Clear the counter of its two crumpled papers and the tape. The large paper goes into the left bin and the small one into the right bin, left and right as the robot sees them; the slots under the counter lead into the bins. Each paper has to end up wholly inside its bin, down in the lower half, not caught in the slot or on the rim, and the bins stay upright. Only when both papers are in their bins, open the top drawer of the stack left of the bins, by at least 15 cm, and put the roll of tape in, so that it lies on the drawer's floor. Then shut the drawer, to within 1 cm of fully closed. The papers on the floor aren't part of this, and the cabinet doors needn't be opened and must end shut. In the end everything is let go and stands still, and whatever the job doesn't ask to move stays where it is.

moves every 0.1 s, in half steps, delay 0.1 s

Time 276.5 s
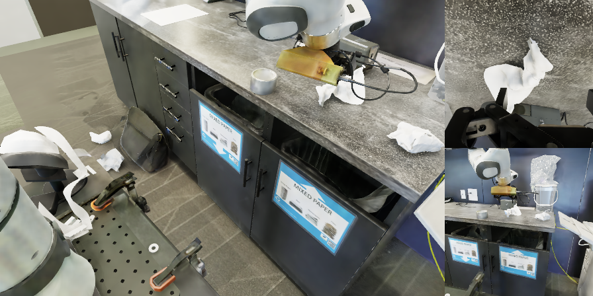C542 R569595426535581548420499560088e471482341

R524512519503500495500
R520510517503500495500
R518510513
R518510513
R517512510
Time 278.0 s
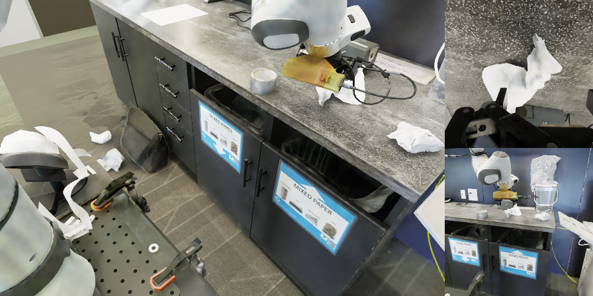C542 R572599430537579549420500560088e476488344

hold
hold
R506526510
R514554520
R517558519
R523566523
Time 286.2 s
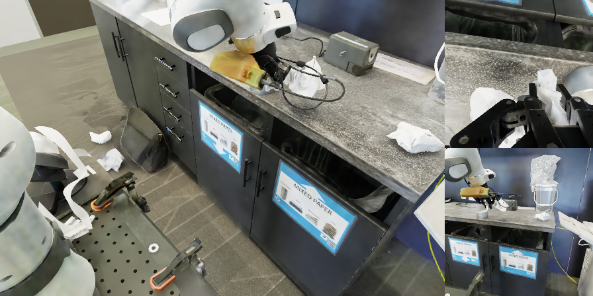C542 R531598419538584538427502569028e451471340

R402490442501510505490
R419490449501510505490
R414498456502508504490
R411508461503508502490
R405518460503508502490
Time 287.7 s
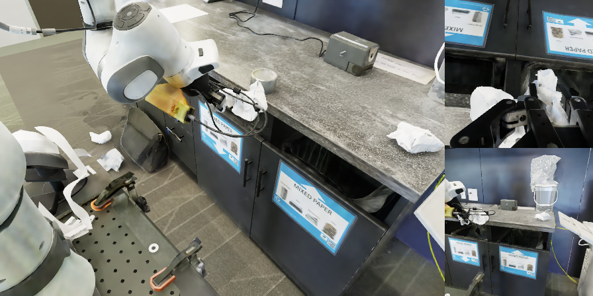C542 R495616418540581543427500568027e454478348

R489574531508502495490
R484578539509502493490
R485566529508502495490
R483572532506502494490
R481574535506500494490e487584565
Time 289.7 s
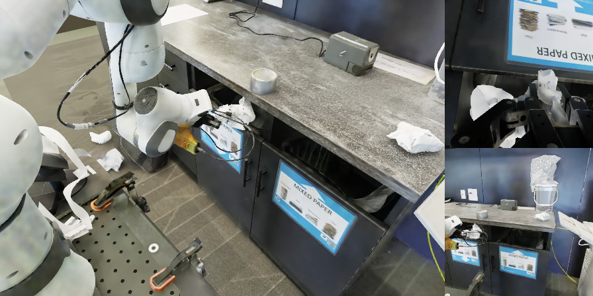C542 R497652453547563562421500561027e453529376

R569510564509496493490
R573512565509498493490e501562503
R569514560509498493490e498562503
R569516564510498492490
R565520571512498488490
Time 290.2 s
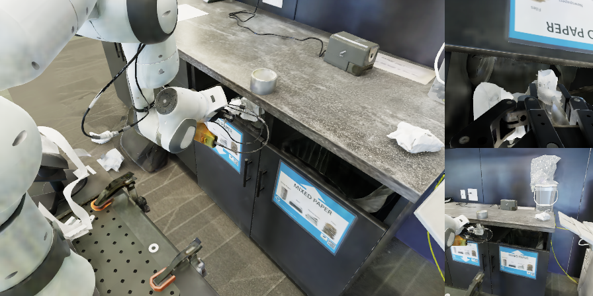C542 R509652464548558566420499559027e455538375

R557520569511498490490
R553522567510498492490
R547522563509498493490
R543518556509498493490
R539516549508500495490
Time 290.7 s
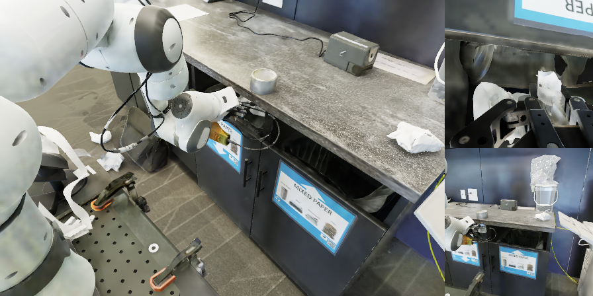C542 R518655474550552569419500559027e455551374

R534514541505500496490
R531512535
R527508530
R524506526
R522506522
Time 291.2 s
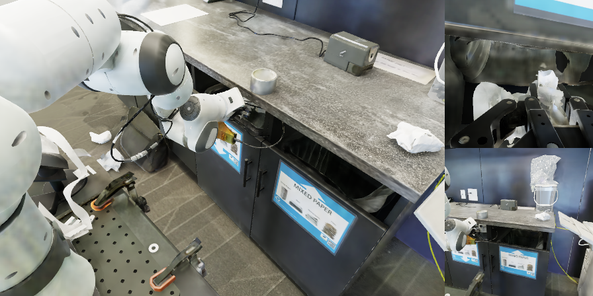C542 R522657479550549571419500558027e456560372

R520506521
R519508518
R515506514
R510504511
R508502507499502497540
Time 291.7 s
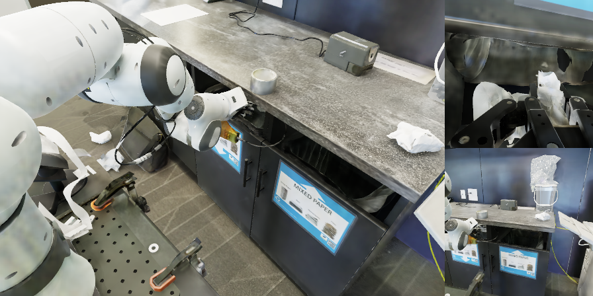C542 R525658482551549571419499558027e456565371

R506502506499502497540
R504502505498500499540
R502500504497500498540
R502500504497500498540
R500498504498500499535
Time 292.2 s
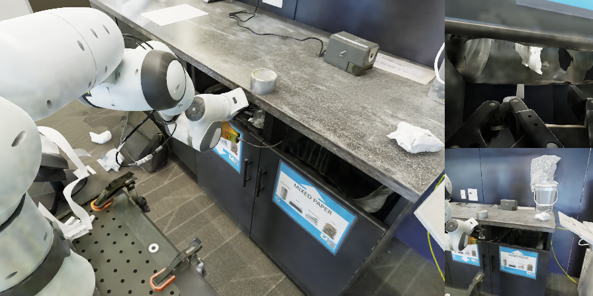C542 R526658482551548571419499559063e455566370

R496500502498500499525
R496502500498500499516
R499502497498500499506
hold
hold
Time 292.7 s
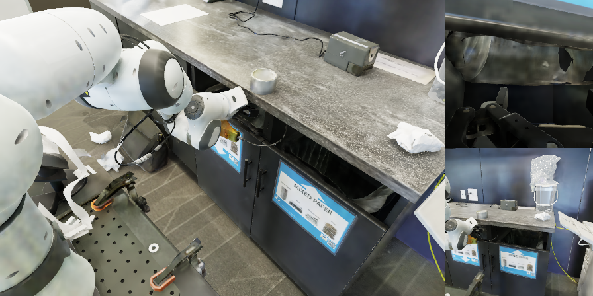C542 R525658482551549571419500559088e455566370

hold
hold
hold
hold
hold
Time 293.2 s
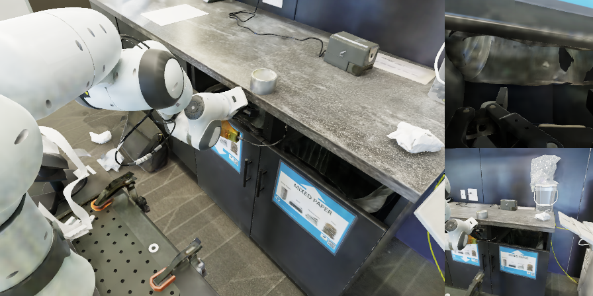C542 R525658482552549571419501559088e455566370

hold
hold
hold
hold
hold
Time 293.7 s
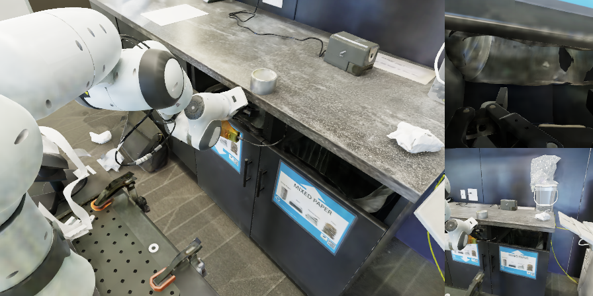C542 R525658482552549571419501559088e455566370

hold
hold
hold
hold
hold
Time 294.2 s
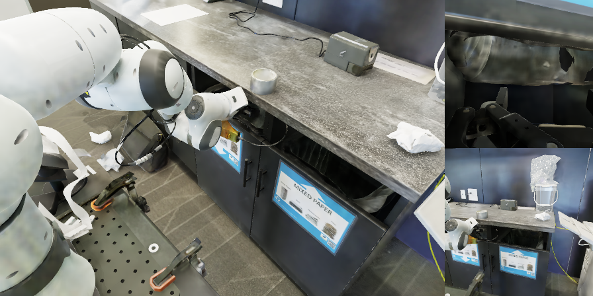C542 R526658482552549570419501559088e455566370

hold
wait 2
R480490479498500503500
R460480458495500504500
R452472451494500506500
R443468438490500508500
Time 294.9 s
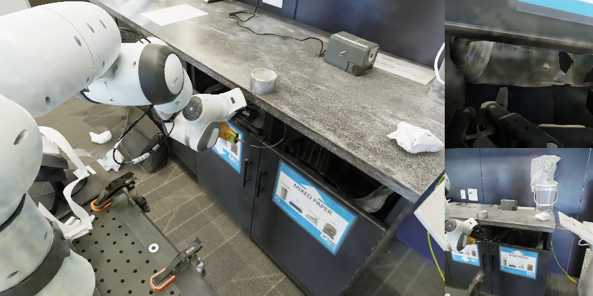C542 R523658479552550570419501559088e455561372

R437464430487500511500
R431462420486500512500
R442466429488500509500
R440468425487500511500
R439472419486500512500
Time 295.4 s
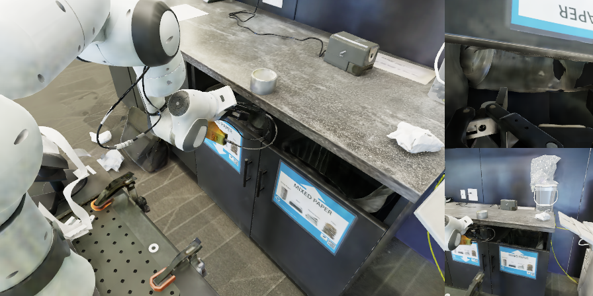C542 R513654469549557566419501559088e454543375

R433472413483500513500
R446474426486500512500
R451462426486500512500
R456452425485498514500
R456444418482498515500
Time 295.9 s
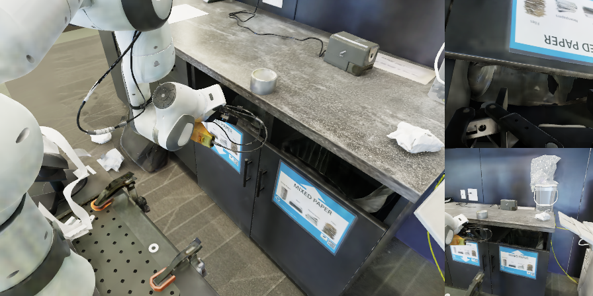C542 R502652457544566561418502558088e453527375

R466450431485500514500
R484422432481496517500
R500392430478492517500
R522360432475490518500
R536336431474488520500
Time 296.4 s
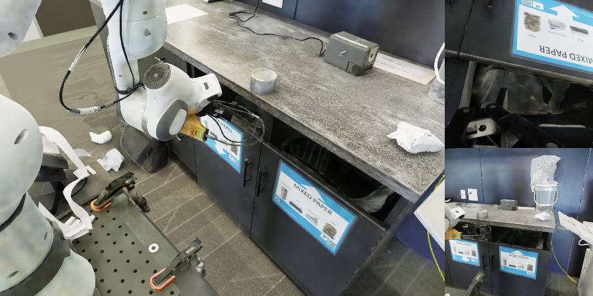C542 R498640447536576554416502554088e453507369

R533370445480490514500
R535370442481490512500
R535374442481490512500
R552374436481492512500
R576368431483496513500
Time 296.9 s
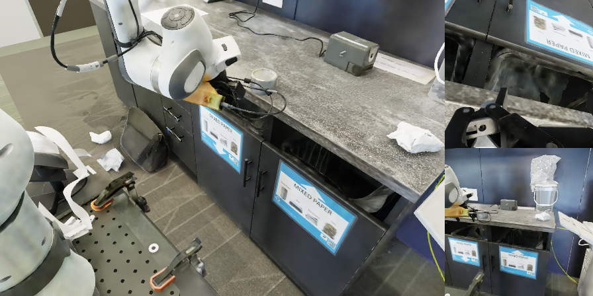C542 R504617438526585546412501548088e457482350

R590388430488502509500
R594412432490508506500
R589436441492510505500
R563460461495508504500
R566468467498510503500
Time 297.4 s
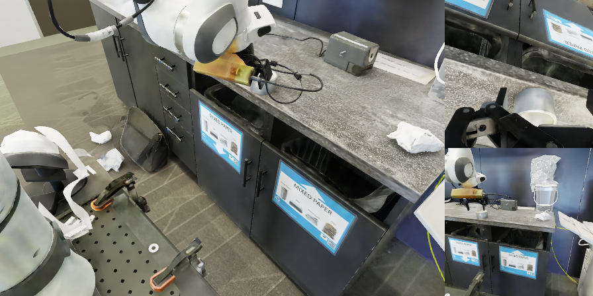C542 R519601426522589539413500550088e459470333

R578472467499512502500
R590470463499514502500
R582472472500512500500
R588468473502514501500
R590466474501516503500
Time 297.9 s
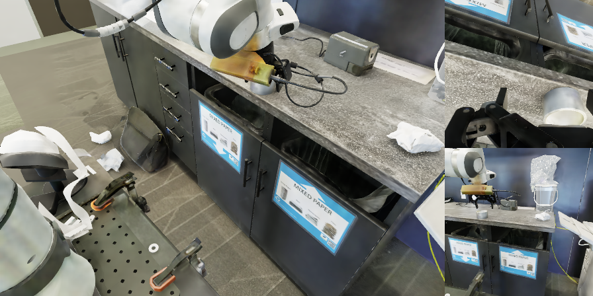C542 R529599417524590536416500554088e461469328

R599464470501518503500
R588466478501514503500
R591466475501514503500
R594466472501516503500
R601464467501518503500
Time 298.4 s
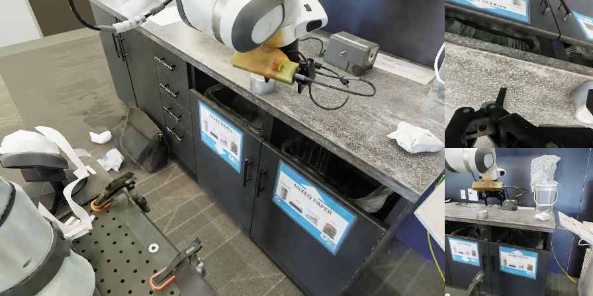C542 R542595410525591533420500560088e463468325

R590468474502516501500
R594470472502516501500
R596472471502516501500
R607474466501518503500
R597478474501516503500
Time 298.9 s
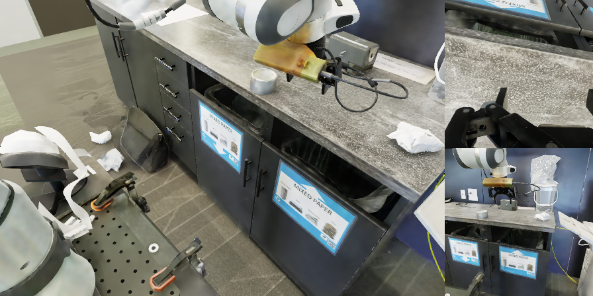C542 R554591403526592530425500566088e465469323

R602484477502516501500
R608492478502516501500
R617498476501518503500
R604500482501516503500
R610504484502516501500
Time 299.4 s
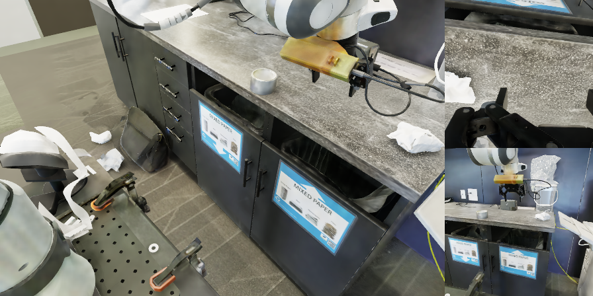C542 R567589396527593526430501572088e469470322

R614508484503516502500
R622510482502518501500
R609510485502516501500
R613514486502516501500
R615516487501516503500
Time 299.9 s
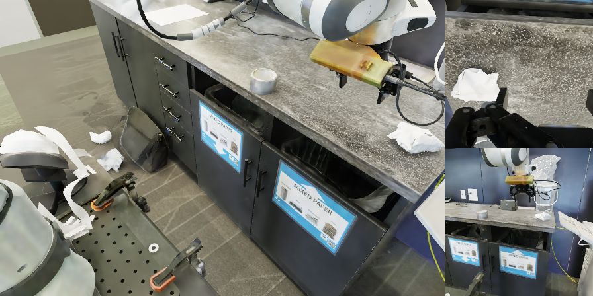C542 R581590391528593523435501576088e476475324

R624518483501518503500
R611516489502518501500
R614518489502518501500
R608518490502518501500e561566511
R607516489502520501500
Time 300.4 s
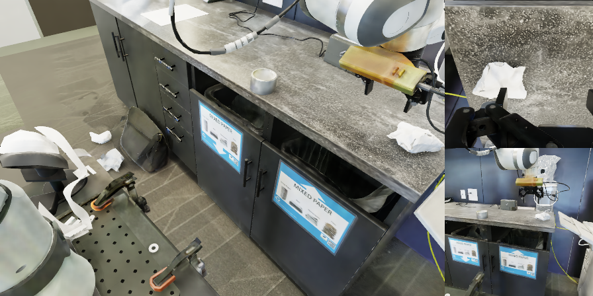C542 R595593387528594520439501580088e483482325

R600514488503518499500
R587512491503516499500
R576510494501514498500
R568508496500514500500
R562508497500512500500
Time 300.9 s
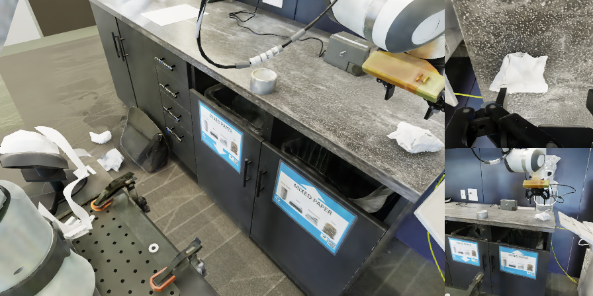C542 R605595385528594519444500583088e489488326

R559506495498512499500
R556506492499512497500
R554506491499512497500
R553506489499512497500
R550506490499510497500
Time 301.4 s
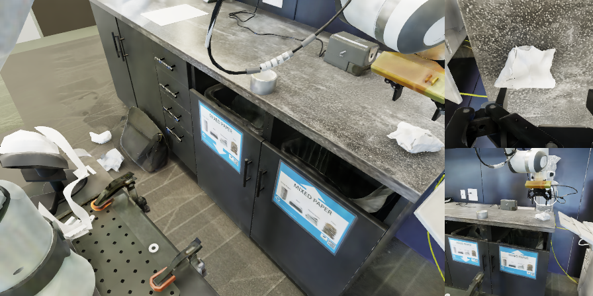C542 R609596384528594519446499584088e491492326

R545504492499510497500
R539504493498510499500
R534502494498508499500
R532502493499508497500
R532502493499508497500
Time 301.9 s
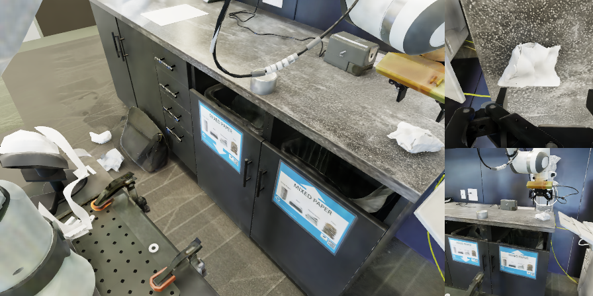C542 R611596384528594519446499584088e492494326

R530502492499508497500
R529502494499508497500
R523500497
R513498501
R505496503
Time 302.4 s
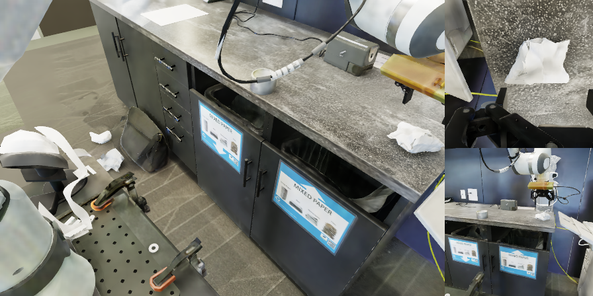C542 R615597383529594517449500586088e494496327

R499496502
R497496501
R496498500
R496498500
R496500500
R496498500
R496498500
R496498500
R496498500
R496498500
R496498500
R497498498
R497498498
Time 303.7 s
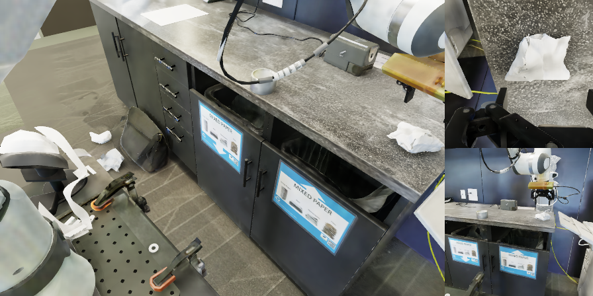C542 R615596384530594517449500586088e494497327

R497500498
R497500498
R499526495500504500500
R500554493500510500500
R507572497500510500500
R516582505501508498500
R525580513500506496500
R535574516501504494500
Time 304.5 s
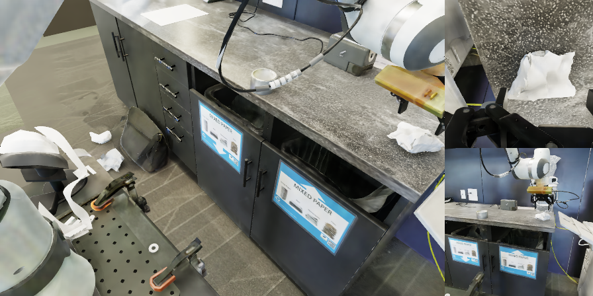C542 R613606382527595515453500588088e495500328

R542568520502502492500
R545564522504502493500
R545562522504500493500
R545562522504500493500
R542546520504500493460
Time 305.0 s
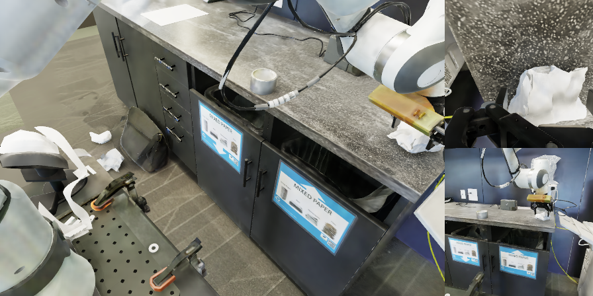C542 R615617383527595514454500589088e498507330

R536530517504502493460
R533518515504502493460
R528510512504502493460
R526508511504500493460
R523510509503500495460
